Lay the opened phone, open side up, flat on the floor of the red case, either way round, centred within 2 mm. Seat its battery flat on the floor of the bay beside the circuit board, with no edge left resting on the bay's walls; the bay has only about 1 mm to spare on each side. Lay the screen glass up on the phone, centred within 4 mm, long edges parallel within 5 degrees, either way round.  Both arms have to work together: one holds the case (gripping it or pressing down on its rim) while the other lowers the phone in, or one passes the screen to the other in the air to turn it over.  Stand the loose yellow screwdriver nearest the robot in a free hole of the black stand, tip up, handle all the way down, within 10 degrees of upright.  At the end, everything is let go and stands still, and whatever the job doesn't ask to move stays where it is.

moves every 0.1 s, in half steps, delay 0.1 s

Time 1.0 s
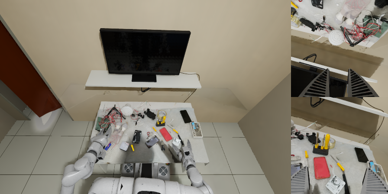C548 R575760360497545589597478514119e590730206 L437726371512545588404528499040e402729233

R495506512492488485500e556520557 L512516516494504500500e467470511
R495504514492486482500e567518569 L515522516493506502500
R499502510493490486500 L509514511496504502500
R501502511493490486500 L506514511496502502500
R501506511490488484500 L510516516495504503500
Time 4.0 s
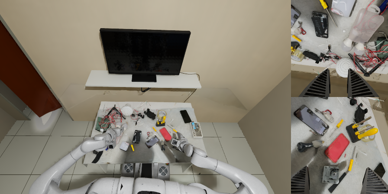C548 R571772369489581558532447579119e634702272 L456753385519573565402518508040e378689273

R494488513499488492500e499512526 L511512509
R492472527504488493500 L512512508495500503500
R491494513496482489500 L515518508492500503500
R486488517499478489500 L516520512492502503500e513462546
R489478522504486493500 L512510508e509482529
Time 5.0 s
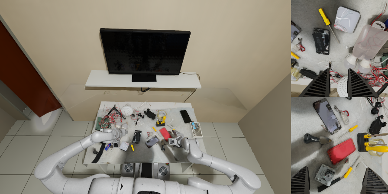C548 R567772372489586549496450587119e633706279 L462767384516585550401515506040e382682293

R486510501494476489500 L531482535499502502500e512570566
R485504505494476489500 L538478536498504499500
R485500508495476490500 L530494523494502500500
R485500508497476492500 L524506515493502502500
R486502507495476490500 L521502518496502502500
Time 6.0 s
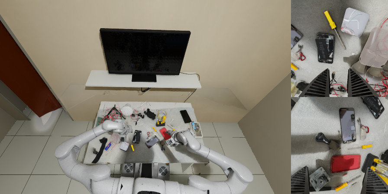C548 R561776373487593534452464580119e630711287 L472775389512593536401510507040e389688318

R486502507497476492500e498484527 L519508514493500502500
R488498508495474490500 L519510514490500502500
R488488516499476492500 L520508517493500502500
R487486518499476492500 L520506517493500502500
R485496508497474492500 L521514510492500503500e532480539
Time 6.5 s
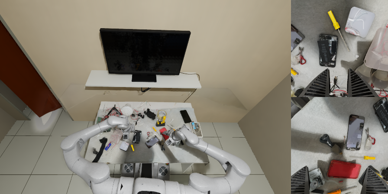C548 R558778373487596526433472569119e629708294 L476780391509596528401508506040e395686327

R487486518499474492500 L519512511492500503500
R486494509497474492500 L522508514493500502500
R485492511497474492500 L521516510490500502500
R486494509498476490500 L519518503489502504500e536480534
R485494511498476490500 L519516506492502503500e538476533
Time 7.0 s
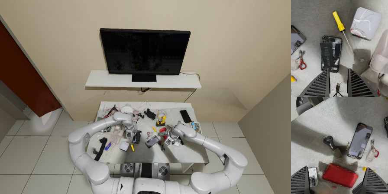C548 R554779374489598519418481554119e627703303 L480785392506598518400505505040e403684336

R487492512497476492500 L522508514493502502500
R488494511498476493500 L521510510493502502500
R492496506500484494500 L513510503495502503500
R492500501497486495500e492472525 L510512501493502502500e528472519
R492498503497484495500e489468528 L511514502493500502500e534464522
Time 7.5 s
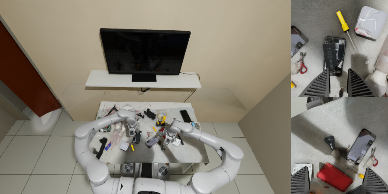C548 R552779375493599514409488539119e624698310 L483790393504599511400503506040e411681342

R488488514500484494500 L514498515496500502500
R491494508500486494500 L515500510
R494502500498486496500 L511510502496502502500
R496504499497488495500e491466519 L508512499493502502500e534472516
R494502500497488495500e490458523 L510512498494500500500e535464515
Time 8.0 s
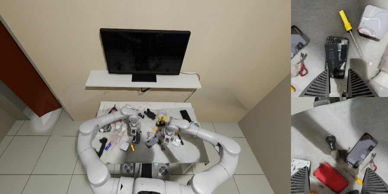C548 R550780375495599511404493528119e621694316 L486793393502600506400502506040e418677346

R491484516503488497500 L511494515500500500500
R492492509500490497500 L509496511
R494500500497492497500 L506504502496500502500
R496502499497492497500e494462513 L507506498e533476511
R498502499500492497500e494454513 L506508500e532470509
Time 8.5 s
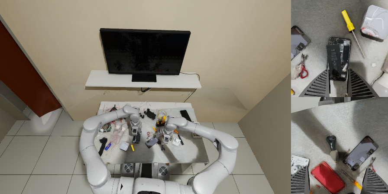C548 R548780376497600508402496520119e618689320 L487794394502600503400501506040e424673349

R497486513504494498500 L508494512500502500500
R496490507501494498500 L508496509
R497498500498494499500e489468512 L506502500
Re491460511 L503504497e520482504
R496490510501496498500 L503504497497500500500e526480504
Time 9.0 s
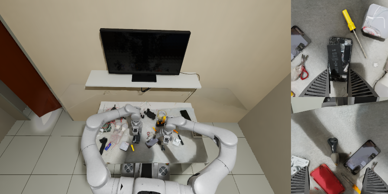C548 R548781376498600508401497515119e617681322 L488795394501600502400501507040e429669350

R496494507500496497500 L508494509
R500502497497494497500 L508498507499500502500
R498504496498494499500e488462511 L503504500
R497504497498494499500e485454511 L503506497
R498494509 L501506496497500500500e519492503
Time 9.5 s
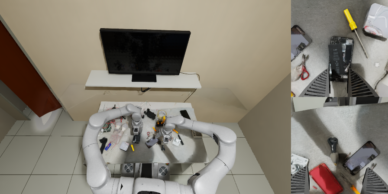C548 R547781376499600507401498511119e615677324 L489795395501600501400500507040e434667351

R500496506500496497500 L501506496e523490504
R501502498 L505498504499500502500
R503502497497496497500e488466508 L506500502
R504502498e489466506
R503496505 L498502496
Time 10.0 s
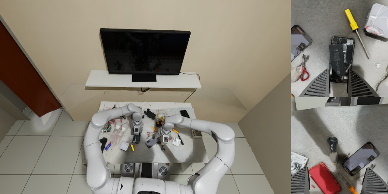C548 R546780377500600506400500508119e613673326 L490796395500600500400500506040e437666352

R504498501 L498502496
R506502500 L498502496
hold
hold
hold
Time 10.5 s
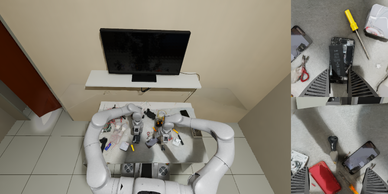C548 R546780377501600506400500508119e612671326 L490796395500600499400500506040e437666352

hold
hold
hold
L504520493498494499500e504506501
L507556482498482499500e510516504
L507564482500478500500e512518505
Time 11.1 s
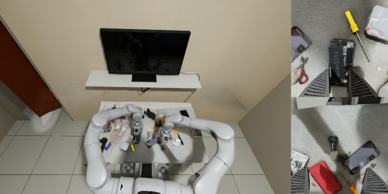C548 R547780377501600506400500508119e612671326 L490800394500600498400500503040e437667352

L508532491500490500500e506510502
L506506500
L506500502
L505498504
L505498504
L505498504
L503498503
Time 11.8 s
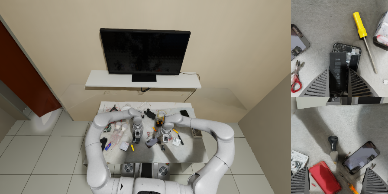C548 R547780377501600506400500508119e612671326 L490806391500600497400500496040e439669353

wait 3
L500502503
L503504503
L502504501
L502504501
L500504503
hold
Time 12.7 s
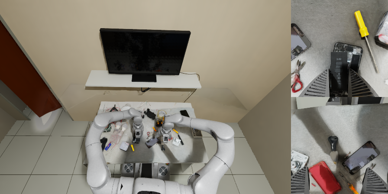C548 R547780377501600506400500508119e612671326 L491807392500600498400500496040e439669353

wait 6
L500502500
L500502500500498500495
L500500500500498500495
L500500500500500500490
L501500498500500500490
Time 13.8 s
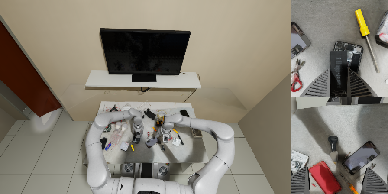C548 R547780377501600506400500508119e612671326 L491807392500600498400500496035e440670353

L501500498500500500490
L501500498500500500495
L500500500500500500495
L500500500500500500495
L500500500500500500505
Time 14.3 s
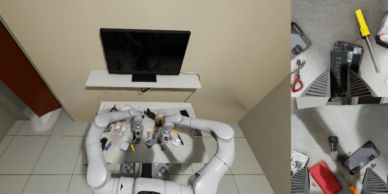C548 R547780377501600506400500508119e612671326 L491807392500600498400500496034e440670353

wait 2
L498498499500512500500
L498496499500524500500
L497496497500530500500
L496498499500532500500
L496498499500520500500
hold
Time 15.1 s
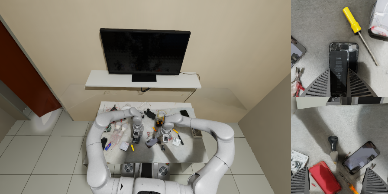C548 R547780377501600506400500508119e612671326 L491807392500600498401500516034e441669353

hold
hold
hold
hold
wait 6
L500500500500500500514
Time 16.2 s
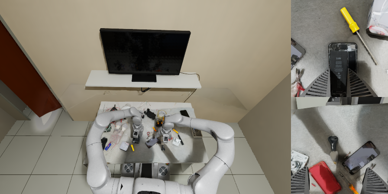C548 R547780377501600506400500508119e612671326 L490807392500600498402500518034e441669353

L500500500500500500508
hold
hold
hold
hold
L500496500500500500517
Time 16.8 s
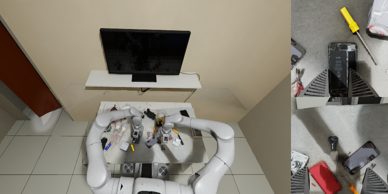C548 R547780377501600506400500508119e612671326 L490807392500600498402500518042e441669353

L500490500500500500517
L496476502500498500525
L492464506500498500518
L495474506500500500509
L500488503
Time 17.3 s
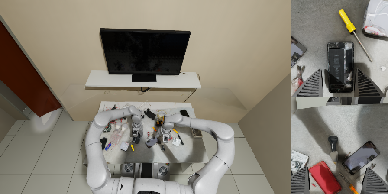C548 R547780377501600506400500508119e612671326 L489802393500600499402500517074e440667352

hold
hold
hold
R489502504502500501461 L494490500
R479504508502502501461 L489484501
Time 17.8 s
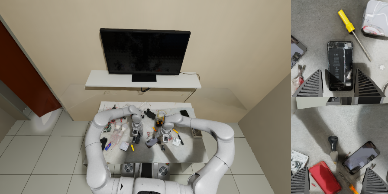C548 R546780377501600506400500508108e612670327 L489801393500600499402500518074e440666352

R473506513501502498482 L484480500
R474508512500502500505e474490520 L486482498
R475508510e474488517 L484484500503502500500
R476504516 L483482498
R474504517503502500500 L480482501
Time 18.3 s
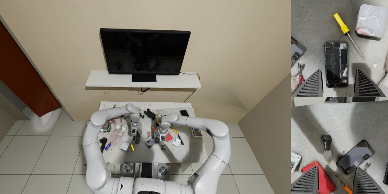C548 R541782379501600506400500508079e607670330 L486796393500600499402500519074e436663351

R471508515 L480482501
R468508512 L480482499
R468508512502504501500 L480482499
R470508513e470494516 L480482499
R478508510e474492515 L484486497
